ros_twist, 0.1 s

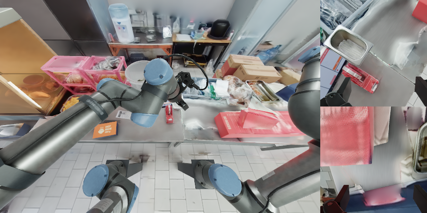R 453 -1022 287, -11 -33 -94, 99 -4 -10, 87. L 368 -108 337, 28 -39 -88, -82 -58 0, 88. Camera 76 1 768, 52 0 -86, 0 -100 0

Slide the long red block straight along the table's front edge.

right_twist: {linear: {x: 0.001, y: -0.002, z: 0.005}, angular: {x: 0.00, y: 0.00, z: 0.00}}
right_gripper: {position: 0.088}
left_twist: {linear: {x: 0.000, y: 0.000, z: 0.000}, angular: {x: 0.00, y: 0.00, z: 0.00}}
left_gripper: {position: 0.088}
